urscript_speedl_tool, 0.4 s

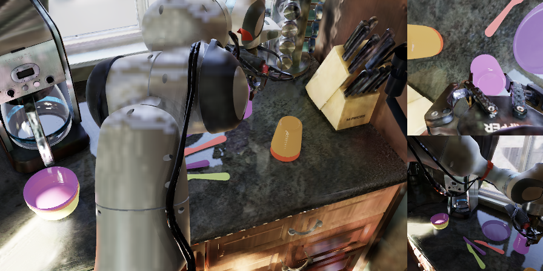R 95 768 896, 1 100 -1, -92 1 39, 63. Camera 860, 0 72 69, 100 0 0

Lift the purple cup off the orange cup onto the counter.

speedl(in_tool([0.000, 0.000, 0.027, 0.00, 0.00, 0.00]), a=5)
rq_move(187)
